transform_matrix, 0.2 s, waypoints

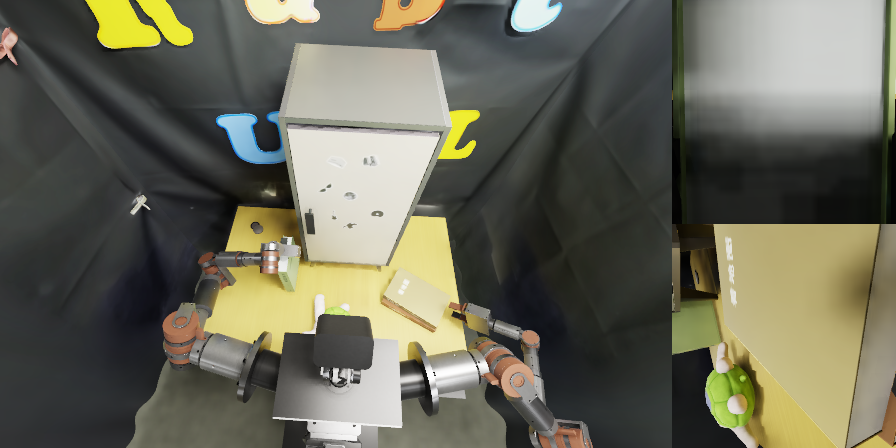R 266 -499 132, 44 76 -48, -24 -42 -88, 72. L 432 245 262, 37 0 -93, 0 -100 0, 39. Camera -87 17 1396, 51 2 -86, 6 -100 2
right matrix: 0.866 -0.242 0.438 0.266 -0.500 -0.418 0.758 -0.499 0.000 -0.876 -0.483 0.132; gripper: 0.072
left matrix: 0.930 -0.003 0.368 0.432 -0.005 -1.000 0.002 0.245 0.368 -0.004 -0.930 0.262; gripper: 0.039

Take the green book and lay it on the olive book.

right matrix: 0.866 -0.243 0.437 0.264 -0.500 -0.413 0.761 -0.502 -0.005 -0.878 -0.479 0.140
left matrix: 0.929 -0.001 0.371 0.432 -0.002 -1.000 0.001 0.245 0.371 -0.002 -0.929 0.276; gripper: 0.035
